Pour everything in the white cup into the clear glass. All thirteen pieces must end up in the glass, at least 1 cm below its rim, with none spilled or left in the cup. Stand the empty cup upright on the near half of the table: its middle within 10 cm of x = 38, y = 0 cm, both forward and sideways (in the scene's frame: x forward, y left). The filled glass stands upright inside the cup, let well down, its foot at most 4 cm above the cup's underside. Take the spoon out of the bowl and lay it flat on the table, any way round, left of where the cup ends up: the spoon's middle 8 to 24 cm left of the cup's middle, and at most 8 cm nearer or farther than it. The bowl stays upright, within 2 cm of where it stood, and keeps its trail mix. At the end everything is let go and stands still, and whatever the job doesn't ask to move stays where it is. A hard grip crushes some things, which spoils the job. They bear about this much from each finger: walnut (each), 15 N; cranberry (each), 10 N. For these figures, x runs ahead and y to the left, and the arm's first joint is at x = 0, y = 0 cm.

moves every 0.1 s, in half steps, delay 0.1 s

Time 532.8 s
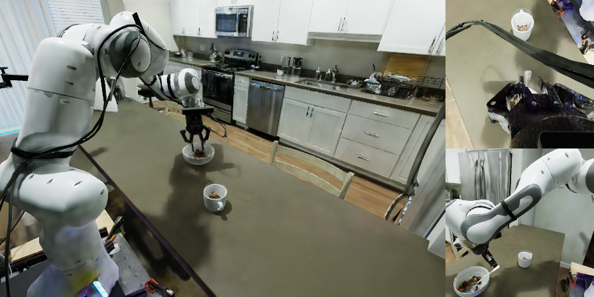C529 R472627461514588455405500470040e429516387

R503552500
R503546503
R504540505
R504536505
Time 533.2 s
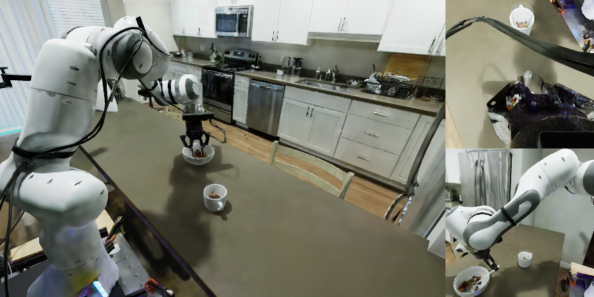C529 R472632460514588455405499469040e430518388

R505534506
R505534506
R505530506
R505528506
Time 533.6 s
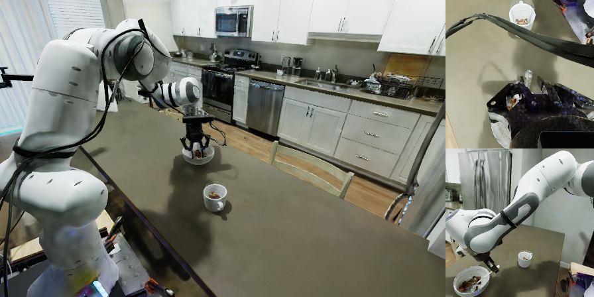C529 R472635460514588455405499469040e430518389

R504526507
R504524507
R504520507
R505518506
